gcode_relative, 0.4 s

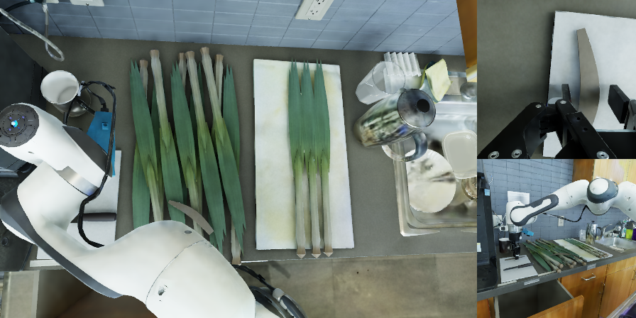R 661 374 150, -1 1 -100, -100 9 1, 44. Camera 489 141 998, 15 -16 -97, -16 -98 14

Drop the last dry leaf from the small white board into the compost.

G4 P0
